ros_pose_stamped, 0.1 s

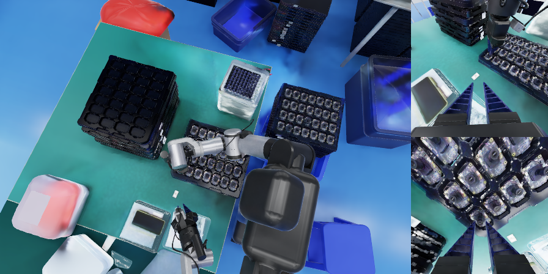R 440 -111 42, -1 0 -100, -75 66 0, 26. L 361 83 136, 53 -63 -57, -77 -64 -1, 26. Camera 228 58 1381, 10 -27 -96, -95 -30 -1
right_pose: {position: {x: 0.4400, y: -0.1112, z: 0.0416}, orientation: {x: 0.411, y: -0.912, z: 0.001, w: 0.004}}
right_gripper: {position: 0.0257}
left_pose: {position: {x: 0.3611, y: 0.0831, z: 0.1357}, orientation: {x: 0.802, y: -0.379, z: 0.419, w: 0.194}}
left_gripper: {position: 0.0256}

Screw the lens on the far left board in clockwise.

right_pose: {position: {x: 0.4406, y: -0.1181, z: 0.0699}, orientation: {x: 0.419, y: -0.908, z: 0.001, w: 0.000}}
right_gripper: {position: 0.0258}
left_pose: {position: {x: 0.3612, y: 0.0831, z: 0.1357}, orientation: {x: 0.802, y: -0.379, z: 0.419, w: 0.193}}
left_gripper: {position: 0.0255}
